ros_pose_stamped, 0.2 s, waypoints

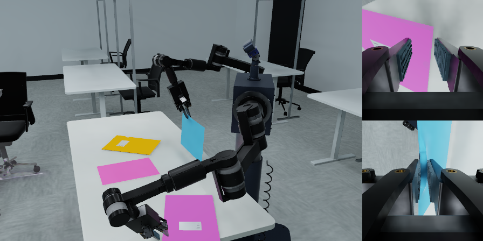R 404 -149 256, -31 -21 -93, 76 53 -37, 8. L 355 611 37, -29 -54 -79, 88 19 -44, 29. Base. Head 0 36. Camera 74 1564 860, 20 -92 -34, -98 -21 0
right_pose: {position: {x: 0.4042, y: -0.1493, z: 0.2559}, orientation: {x: -0.453, y: -0.871, z: 0.169, w: 0.088}}
right_gripper: {position: 0.0083}
left_pose: {position: {x: 0.3548, y: 0.6109, z: 0.0366}, orientation: {x: 0.552, y: 0.770, z: -0.318, w: 0.042}}
left_gripper: {position: 0.0292}
base: {forward: 0.0000, left: 0.0000, turn_left: 0.000}
head: {pan: 0.000, tilt: 0.620}

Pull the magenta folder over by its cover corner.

right_pose: {position: {x: 0.4038, y: -0.1493, z: 0.2557}, orientation: {x: -0.454, y: -0.870, z: 0.170, w: 0.090}}
right_gripper: {position: 0.0048}
left_pose: {position: {x: 0.3545, y: 0.6109, z: 0.0350}, orientation: {x: 0.552, y: 0.770, z: -0.317, w: 0.042}}
left_gripper: {position: 0.0293}
